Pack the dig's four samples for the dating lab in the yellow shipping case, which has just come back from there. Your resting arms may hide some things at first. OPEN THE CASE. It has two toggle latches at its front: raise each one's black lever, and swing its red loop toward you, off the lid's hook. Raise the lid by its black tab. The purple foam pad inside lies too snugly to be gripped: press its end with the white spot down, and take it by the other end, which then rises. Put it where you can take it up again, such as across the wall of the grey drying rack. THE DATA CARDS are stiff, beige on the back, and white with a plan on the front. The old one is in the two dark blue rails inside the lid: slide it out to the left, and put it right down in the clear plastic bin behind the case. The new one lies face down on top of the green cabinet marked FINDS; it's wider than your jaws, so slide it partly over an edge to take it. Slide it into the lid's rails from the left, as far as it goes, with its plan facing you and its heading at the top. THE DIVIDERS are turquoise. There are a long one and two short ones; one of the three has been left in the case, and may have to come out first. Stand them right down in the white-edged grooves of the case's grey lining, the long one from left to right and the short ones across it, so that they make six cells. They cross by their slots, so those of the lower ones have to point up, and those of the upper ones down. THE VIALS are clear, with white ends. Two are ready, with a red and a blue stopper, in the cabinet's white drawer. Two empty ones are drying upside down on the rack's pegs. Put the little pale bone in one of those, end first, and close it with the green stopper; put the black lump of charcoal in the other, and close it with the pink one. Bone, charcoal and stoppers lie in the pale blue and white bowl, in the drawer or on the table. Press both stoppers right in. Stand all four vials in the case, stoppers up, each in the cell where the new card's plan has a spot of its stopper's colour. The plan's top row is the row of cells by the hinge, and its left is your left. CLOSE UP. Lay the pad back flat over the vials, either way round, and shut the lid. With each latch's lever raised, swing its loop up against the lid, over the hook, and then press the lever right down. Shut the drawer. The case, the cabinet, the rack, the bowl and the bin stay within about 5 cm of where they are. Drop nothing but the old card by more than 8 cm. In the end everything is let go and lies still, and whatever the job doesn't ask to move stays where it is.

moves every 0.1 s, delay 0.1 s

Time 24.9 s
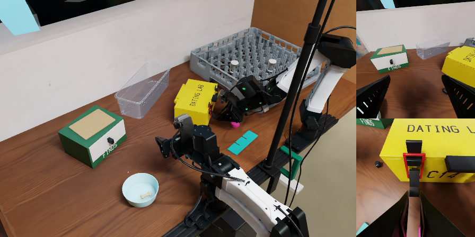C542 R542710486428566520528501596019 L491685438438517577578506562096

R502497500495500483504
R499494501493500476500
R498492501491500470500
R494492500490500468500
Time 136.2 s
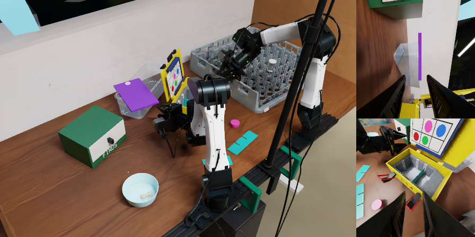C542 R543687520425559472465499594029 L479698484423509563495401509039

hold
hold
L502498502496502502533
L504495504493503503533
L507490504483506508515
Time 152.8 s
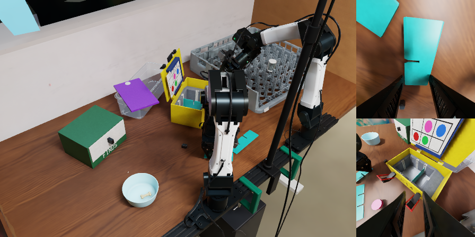C542 R543687520425559472465499594030 L530719445499599489490489401046

L499484510505500500490
L499488508505500500490
L500488508504500500490
L500488508504500500490
L500488508504500500490
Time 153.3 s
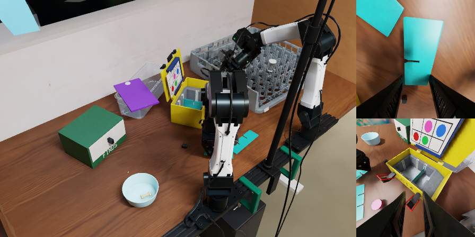C542 R543687520425559472465499594030 L530718445499600490490490401046

L500491507504500500490
L500494504
L500498501
hold
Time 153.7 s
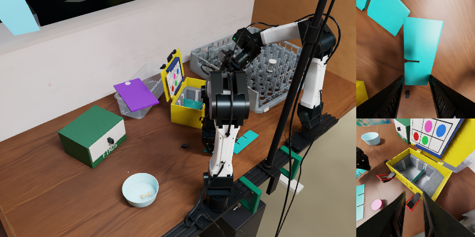C542 R543687520425559472465499594030 L530715447499600494490493401046

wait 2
R498495496497500498505 L498496505503500501490
R496491491493500496505 L497493509506500502490
R492477480486502492500 L494482520514500504490
R486464472481502489500 L492473528520499505490
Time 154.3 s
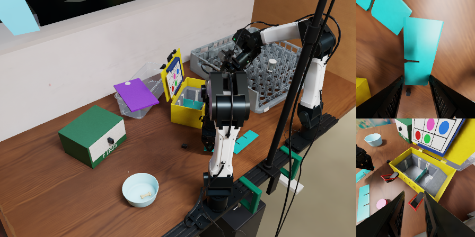C542 R544685517428561467465509593034 L529713449498600499490498401046

R487471480486503492500 L491457538528499506490
R490482494493503497500 L490446542532498507490
R493474480486504490500 L489438545535496506490
R491454461478505483500 L489436546535495506490
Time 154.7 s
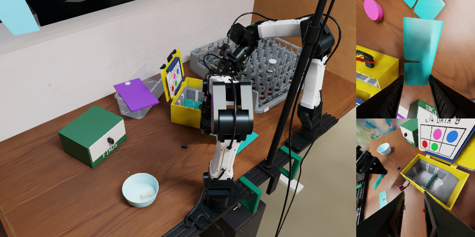C542 R542678509434562459468527591034 L526696463491593535490534407046

R487446456478505483500 L488438545534494504490
R489451460481506484500 L487441544533494503490
R494471478487506488500 L487448534528493502490
R495486492493505494500 L487455526523493501490
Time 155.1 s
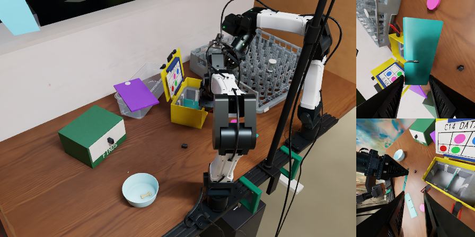C542 R539662495443563447477549584034 L524675479487571569490568428046

R497492495494504495500 L487468516516493501490
R499491491494503494500 L488476510511494500490
R494495488495502495500 L490487505506495500490
R489502488497501498500 L491492504504495499490
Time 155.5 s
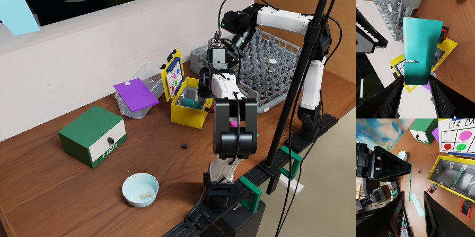C542 R539660492445563446482554582034 L523667483484561577490577437046

R485511486 L493494503503496499490
R485518484498501498500 L493495503503496499490
R488519482497501496500 L493495503503496499490
R491516484498502496500 L493495503502496499490
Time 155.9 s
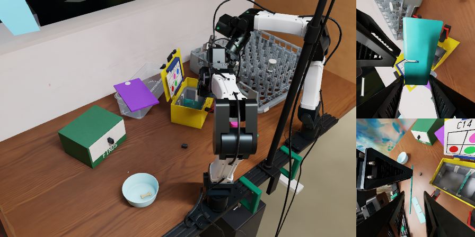C542 R533664488445562445480554582034 L522666483483560578491578438046

R495509490499502497500 L495497502501497499490
R500505495499502497500 L497498502
R501502499 L498501501
R501501499 L499502501
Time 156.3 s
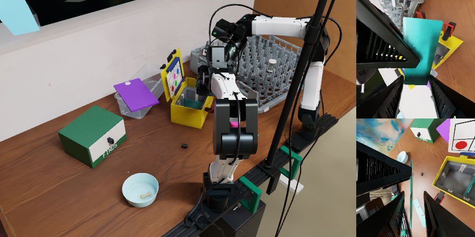C542 R531666486445563445482556581034 L521665483481559578493579439046

hold
hold
hold
L500502501
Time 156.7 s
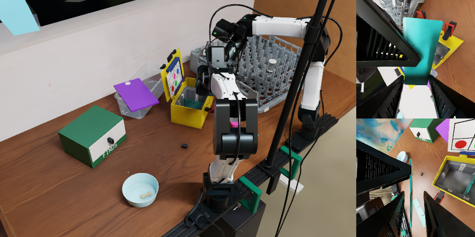C542 R531666486445563445483556581034 L521665483481559578493579439046

hold
hold
hold
hold
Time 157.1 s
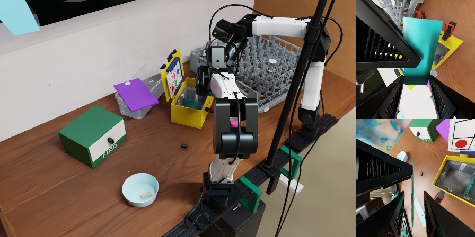C542 R531666486445563445483556581034 L521666483481559578493579439046

hold
R502496501
R503493501
R503494502
R501494502
R500494502500500501466
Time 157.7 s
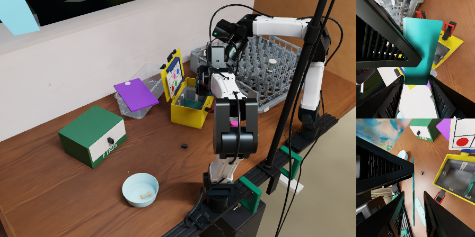C542 R532666485446564445484556581034 L521666484481559578493579439046

R500494502500500501466
R500494502500500501489
R500494502
R499494502
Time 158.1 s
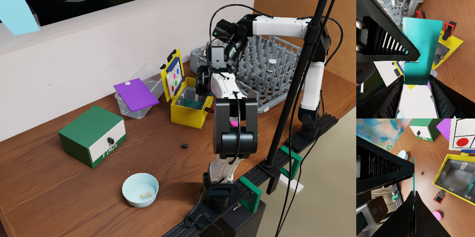C542 R532666485446564445483556581003 L521666484481559578493579439046

R499494501
R499495501
R499496501 L500502499
R499497500 L500503498
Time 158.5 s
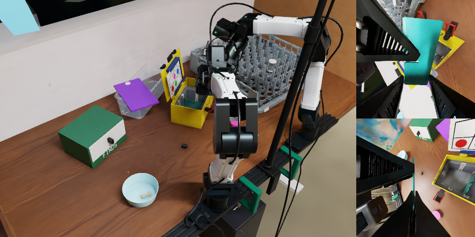C542 R532665486446564446484555582003 L521665484481559579493579439046

R499498500 L500503498
R499498500 L500503498
L500503498
R499498500 L500503498
R499498500 L500503498
R499498499 L500503498
L500503498
L500503498
L500503498
L500503498
L500503499
L500504499499500500522
L500504499499500500522
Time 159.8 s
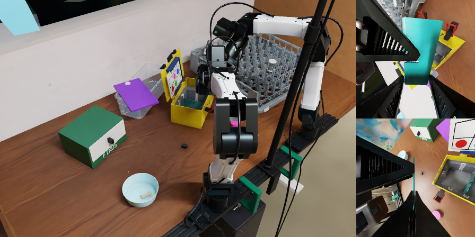C542 R532665485445563445483556581003 L521665484481559579493579439053

L500503499499500499514
R501507502502501498498
R499509504505503495498 L502496495
R496510506508505493498 L503493490
R486520515517512489498 L501490483501498494463
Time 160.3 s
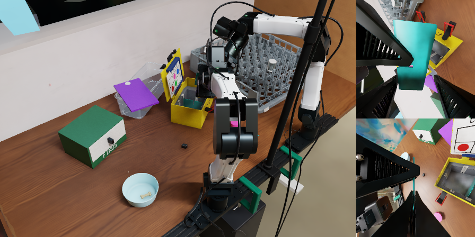C542 R532663484445562444482557580003 L521666482481561577493578437067

R476529526525519485498 L499488479502496488463
R467540544534528480498 L491501481502492473482
R462553566544537475498 L489512487503490458485
R470564572545540472498 L492516490505490447500
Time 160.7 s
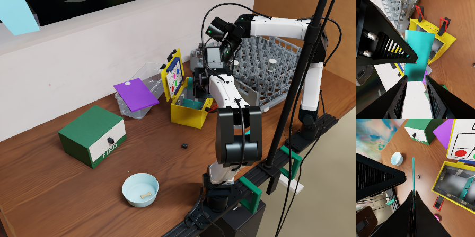C542 R520669489445577468499537593003 L514666475482563575513577438031

R480565558540536472498 L498512492507492444500
R492553543530526481498 L507506499510495442500
R498539534521518489498 L511503505512498441500
R505524523514512493498 L513510514510499439500
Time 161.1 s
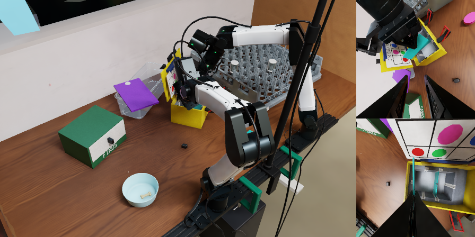C542 R513684499456590503526510596003 L507672473503561579560563450030

R510522515509508493498 L513518518507500438500
R510520511507506493498 L508524515503498443500
R509518509506505493498 L501527509499495448500
R508517508506504494498 L499519503497494460500
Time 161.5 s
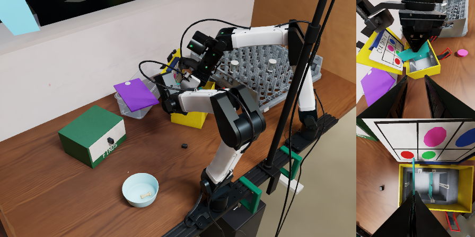C542 R513685501458590507530507595003 L505681479525548584588525459030

R508517508506504494498 L499511500497495470500
R507515506505503495498 L502501500500498482500
R504510504504502496498 L503496501501501490500
R502506503503501498498 L505496501502503494500
